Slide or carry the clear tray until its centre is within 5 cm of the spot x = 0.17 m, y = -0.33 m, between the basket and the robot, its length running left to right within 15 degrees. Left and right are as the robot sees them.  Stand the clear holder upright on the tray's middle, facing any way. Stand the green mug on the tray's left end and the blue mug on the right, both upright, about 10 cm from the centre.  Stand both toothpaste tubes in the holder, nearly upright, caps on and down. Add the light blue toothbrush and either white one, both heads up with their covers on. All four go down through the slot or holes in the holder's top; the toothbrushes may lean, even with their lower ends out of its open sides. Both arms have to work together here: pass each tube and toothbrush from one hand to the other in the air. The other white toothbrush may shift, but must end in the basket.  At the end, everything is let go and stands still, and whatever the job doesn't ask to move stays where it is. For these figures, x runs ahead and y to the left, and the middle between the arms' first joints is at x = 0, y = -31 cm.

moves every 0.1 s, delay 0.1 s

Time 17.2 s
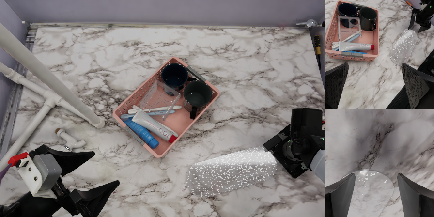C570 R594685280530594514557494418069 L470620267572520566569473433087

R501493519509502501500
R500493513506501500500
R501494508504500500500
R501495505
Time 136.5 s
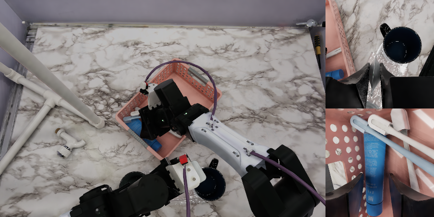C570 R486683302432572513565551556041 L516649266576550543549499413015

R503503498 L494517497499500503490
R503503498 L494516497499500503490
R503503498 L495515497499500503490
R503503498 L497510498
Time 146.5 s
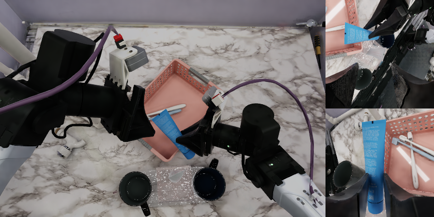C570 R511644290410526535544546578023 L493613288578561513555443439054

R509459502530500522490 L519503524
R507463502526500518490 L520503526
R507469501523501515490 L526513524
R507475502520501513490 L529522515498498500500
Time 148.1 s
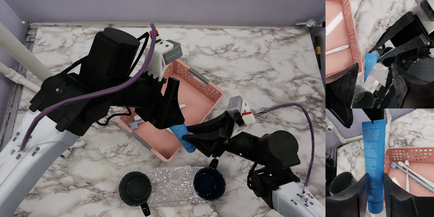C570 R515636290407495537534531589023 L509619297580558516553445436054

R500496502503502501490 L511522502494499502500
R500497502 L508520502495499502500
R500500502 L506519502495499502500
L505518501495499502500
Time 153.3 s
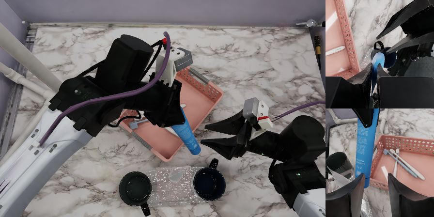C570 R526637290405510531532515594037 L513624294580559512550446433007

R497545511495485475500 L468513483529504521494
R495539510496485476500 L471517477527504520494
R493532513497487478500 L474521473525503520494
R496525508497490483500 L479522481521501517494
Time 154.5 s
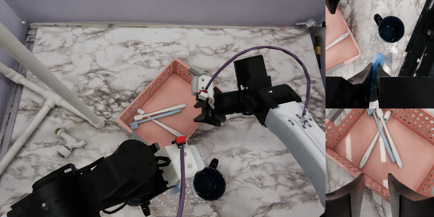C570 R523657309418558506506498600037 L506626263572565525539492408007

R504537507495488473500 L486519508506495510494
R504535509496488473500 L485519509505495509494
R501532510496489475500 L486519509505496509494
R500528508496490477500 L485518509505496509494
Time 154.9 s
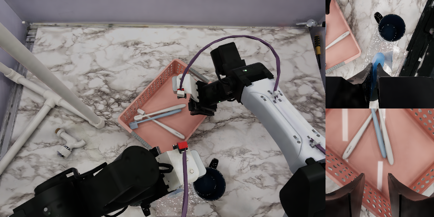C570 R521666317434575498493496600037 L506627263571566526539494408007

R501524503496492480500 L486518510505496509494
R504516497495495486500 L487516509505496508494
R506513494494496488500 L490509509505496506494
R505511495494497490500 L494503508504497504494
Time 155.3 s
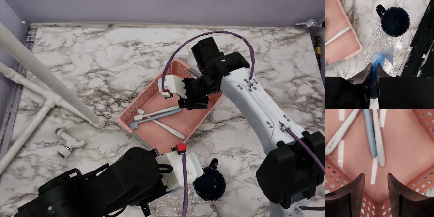C570 R519672322447585495483496599037 L504631263567569527540497408007

R503511498495498490500 L497498506503498502494
R501513496494498491500 L499497504
R501513493494498491500 L500497503
R501512494494498492500 L502496501
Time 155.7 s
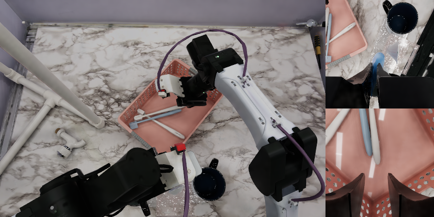C570 R519674325453588494480496598037 L502632264564571530542501409007

R502511494494498492500 L502496501
R502510494494498493500 L502496501
R503509491494499494500 L502496501
R504507488493500495500 L502496500
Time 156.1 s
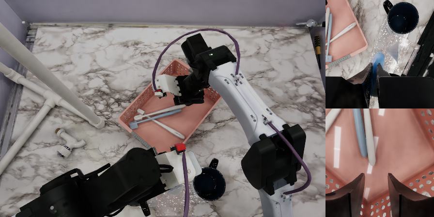C570 R518676327457590494477496597037 L502632264564571530542501409007

R504505487493501496500 L502497500
R503505488493501496500 L502498500
R503505489493501497500
R502504489493501497500
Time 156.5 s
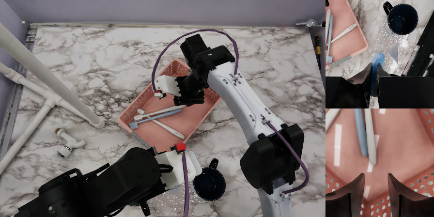C570 R519676326458591493477497597037 L503631265564570531542502409007

R502505489494501498500
R502504491495501498500
R501501494497501499500
R501501496
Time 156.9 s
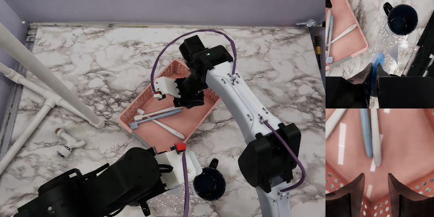C570 R519677324460591489476501597037 L503631265565570531542502409007

hold
hold
hold
L497501496501501500494
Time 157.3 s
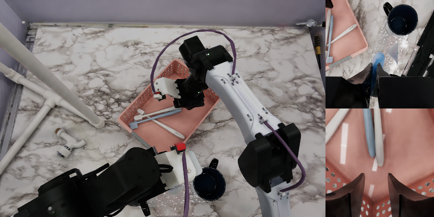C570 R519677324460591488477502597037 L503631265565570531542502409007

L494500491502503499494
L491500487503504499494
L489501483503505499494
L490502486503504499494
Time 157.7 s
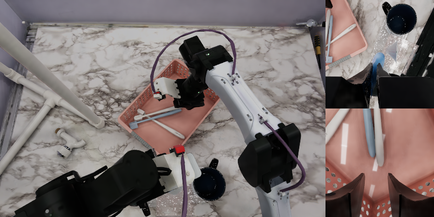C570 R519677323460591488477503597037 L502630263566569530540502409007

L493504487502503500494
L495507489
L496509489
L496509489
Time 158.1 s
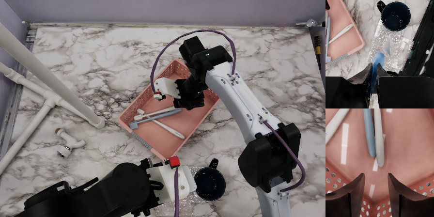C570 R519678323461591488477503597037 L501629259568568529537503407007

L496508490501501500494
L497507489
L497507491
L498505494
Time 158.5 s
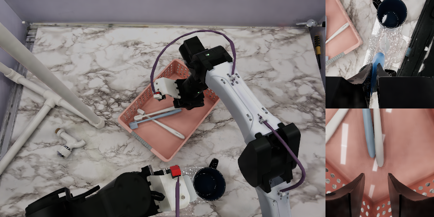C570 R519678324460591488477502597037 L501631256567568528535504406007

L498504497
L498504499
L498504499
L498504499
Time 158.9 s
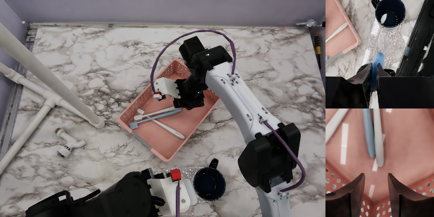C570 R519678324460591488477502597037 L501631256567568528535504406007

L498503499
hold
hold
hold
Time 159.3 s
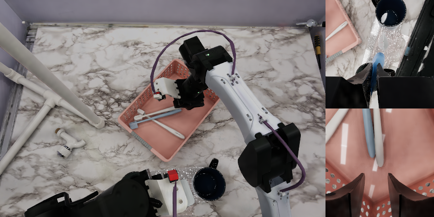C570 R519678324460591488477502597037 L500632255568568529536504407007

hold
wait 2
L502502500500499501494
L505503501501498501494
L508504501
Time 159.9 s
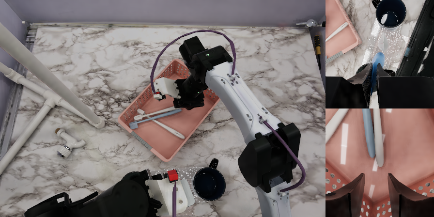C570 R519678324460591488477502597037 L500632255568567529536504407007

L509506502
L510507503
L510509503
L510509502
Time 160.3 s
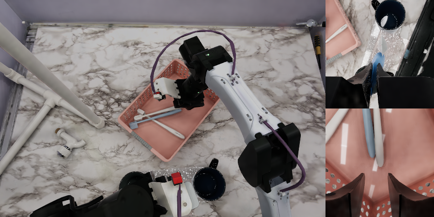C570 R519678324460591488477502597037 L502632255568567531537505407007

L510508501500500502494
L507507501
L505506502
L503504502
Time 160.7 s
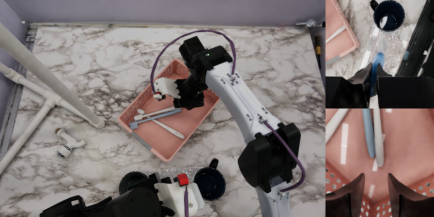C570 R519678324460591488477502597037 L504633254567567530537505407007

L503503502
L503503502
L503503502
L502503502
L502501501
L501498501
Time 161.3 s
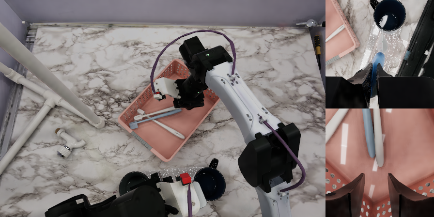C570 R519678324460591488477502597037 L504635255566569530537506407007

L501498501
L501498501
L501498501
L500498501
L500498501
L500498501
L501498500
L501498500
L501499500
L502501502
L502503501
L503505501
L503509500
L502512501501500500495
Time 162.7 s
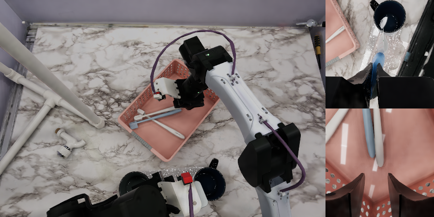C570 R519678324460591488477502597037 L505635255567568531537506407007

L502518500
L500524500500500503495
L499527499500500504495
L499529499500500504495
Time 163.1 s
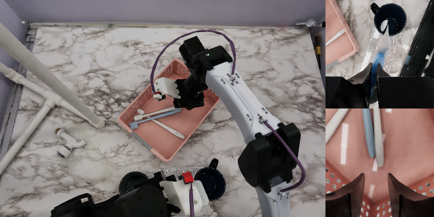C570 R519678324460591488477502597037 L507636256568566532537506407007

L500531498499500504495
L500533498499500505495
L500533497499501505495
L500532496499501504495
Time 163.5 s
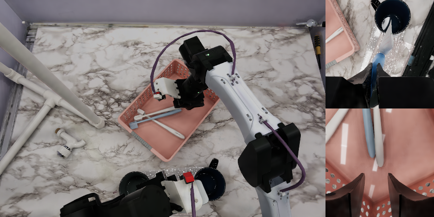C570 R519678324460591488477502597037 L507642256566568533538507408007

L500530496499501504495
L499526497499501503495
L498523497499501503495
L497518497499501503495
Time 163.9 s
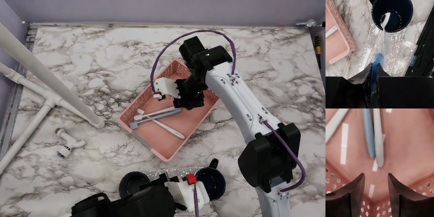C570 R519678324460591488477502597037 L508649256565569532537508408007

L497517497499501503495
L496518497499501503495
L495521496499501504495
L495522496498501505495
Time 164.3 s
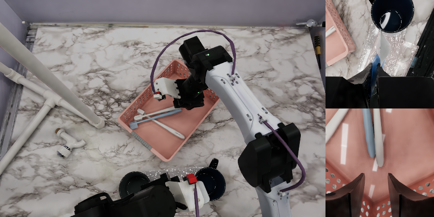C570 R519678324460591488477502597037 L508650256565569532538508408007

L495520496498501505495
L495517496499501504495
L494514496499501503495
L494513495499501503495
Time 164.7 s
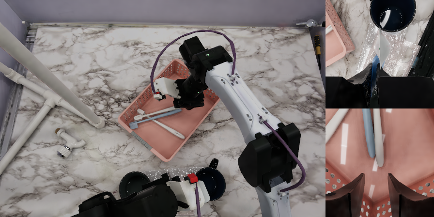C570 R519678324460591488477502597037 L508653256564570532537508408007

L493512495499501503495
L493512495499501503495
L494510496499500503495
L495506497
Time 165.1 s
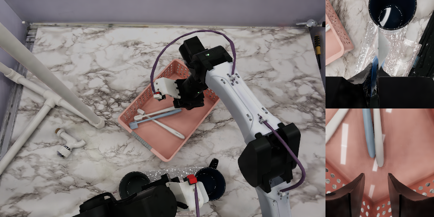C570 R519678324460591488477502597037 L508654256564570532537508407007

L495506497
L495506498
L495505498499500503495
L495506498499500503495
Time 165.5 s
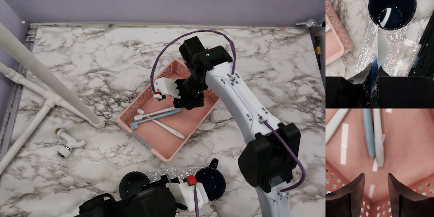C570 R519678324460591488477502597037 L508654256564570532537508408007

L496505498499500503495
L496505498499500503495
L496505498499500503495
L496505498499500503495
L496505498499500503495
L496505498498500503495
L496505499
L496505499
L496504499
L496504498
L497504498
L498503499
L498503499
L498503499
L498503499
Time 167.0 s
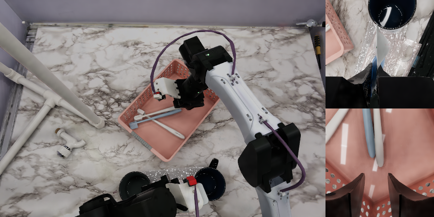C570 R519678324460591488477502597037 L508655255563570532537509408007

L499503499
L499503499
L499502499
L499502500
L499502499
L499502499
L499502499
L499502500
L499502500
L499502499
R500500500500500500493 L499502499500500500519
R500500500500500500493 L499502499500500500519
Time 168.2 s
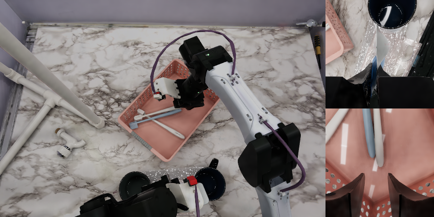C570 R519678324460591488477502597037 L508655255563571532537509408008

R499500503501502500494 L498502499500500501515
R497499506502503501500 L506491503502500495500
R495490497503511503500 L512472505505500489500
R494481489504519505500 L510465504505500488500
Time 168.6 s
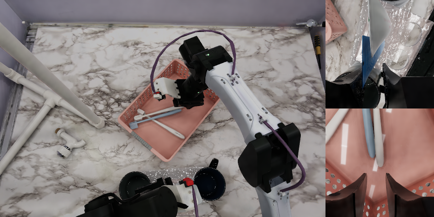C570 R519678323460591489478503598030 L501663253552581528536509407024

R494469476504525505500 L506455501505499487500
R490455475508528507500 L504446500505499485500
R489452475509529507500 L508439503504496479500
R492457473508531506500 L513436506504494473500
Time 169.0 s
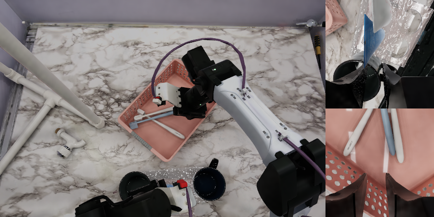C570 R519671311457590496498503600030 L496659251550582527537508407024

R496466476506531504500 L516439511502491469500
R498472478505531502500 L517443515501489467500
R498480489505525501500 L517452516502490471500
R499480489505525501500 L517457517502490471500
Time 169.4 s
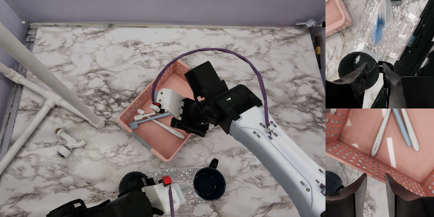C570 R518659299454588510522501598030 L494650251560575530545499411024

R500479487506526501500 L516458516501490470500
R502483488505523500500 L515459516502491472500
R501477486506524501500 L514454518503490470500
R501475486507526502500 L515451517503490469500
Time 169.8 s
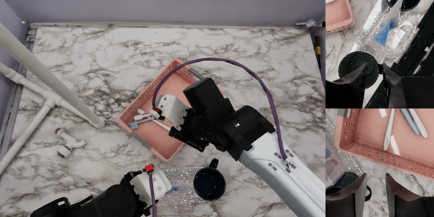C570 R517652290456587519539499592030 L493647253565569533554488417024

R502482489506524501500 L514455517504491471500
R502479486506525501500 L512452519504491471500
R502477486506527501500 L511449520504491470500
R504483489505524500500 L511451519505492472500
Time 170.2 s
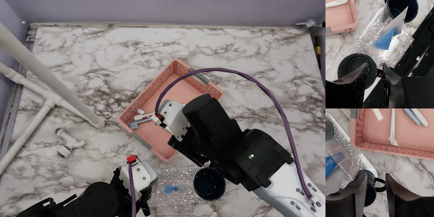C570 R517645282458585530555497584030 L492644256570561537560477424024

R506481484505526500500 L508446523504491471500
R508478481505529500500 L506442526504491469500
R504475475506530501500 L498436537505488468500
R498471470507528503500 L493431544506486468500
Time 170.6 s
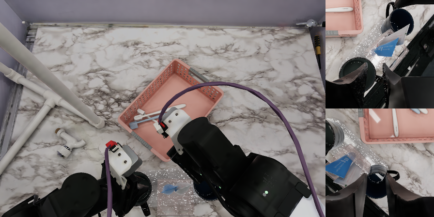C570 R516638273462584539568497573030 L490639261573553542565463434024

R497474477508528504500 L492430545508488469500
R498478485508529505500 L494428542509490471500
R501485500508525504500 L502433530512495476500
R502488503508524503500 L504431527513497478500
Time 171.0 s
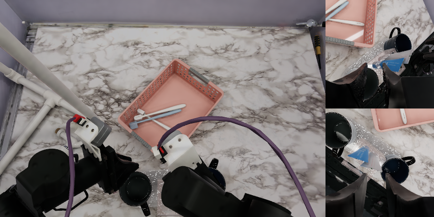C570 R514633260468583546580497561030 L483633273572545552569448450024

R500491502509527505500 L507437520516499482500
R498494497509530507500 L506442517517500485500
R495502492510533508500 L506447514518500487500
R495511492510535509500 L507449511518501488500
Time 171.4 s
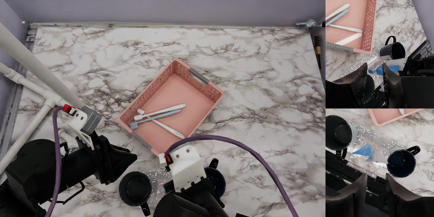C570 R514633255475581553589498545030 L483629276573542554567442454024

R496524493509535507500 L507449512518501489500
R496535493509532504500 L506450512518501489500
R495534498509528502500 L506450512518500489500
R494536497510526501500 L506453511517500490500
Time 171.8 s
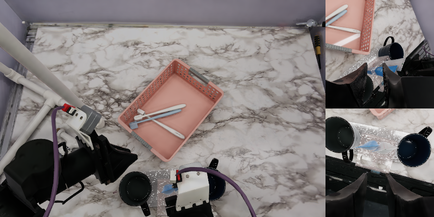C570 R512640247484579559597503522030 L483627276574540554566441453024

R493533498510523502500 L505460509515500491500
R494532498510521501500 L504470507512500493500
R496521504510516501500 L503480505508500495500
R497518509510512500500 L503489504505500497500
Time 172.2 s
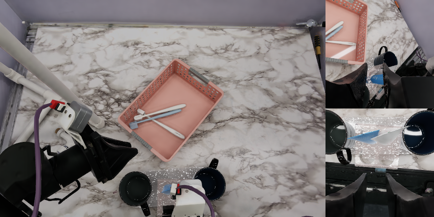C570 R510650242495579561600503505030 L484619278577529557562442447024

R498516512511509499500 L502494503503500499500
R497518512511507498500 L501498502
R495517511510505498500
R494515512510504499500 L500502501
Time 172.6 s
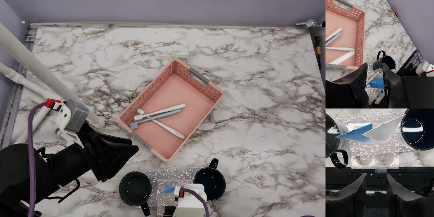C570 R511655241500578562600503497030 L485616279577525558560442445024

R494511514510503499500 L500503500
R495511515510502499500 L500503500
R495511516510501498500 L500503500
R497511517510501497500 L500503500
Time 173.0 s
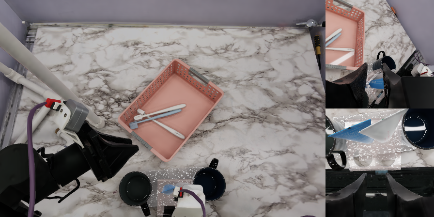C570 R511658241500578562600503496030 L485616279577524559560442445024

R496509517510501497500 L500503500
R496506516510501497500 L500502500
R497505516510501497500 L499502500
R498503516510500497500 L499502500
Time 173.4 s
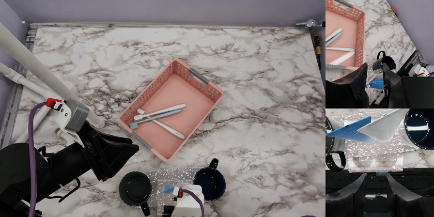C570 R510660241500578562600503496030 L485616279577525558560442445024

R498503516510501497500 L499502499
R499502516510501497500 L499502499
R498502516510501497500
R499501515509500497500
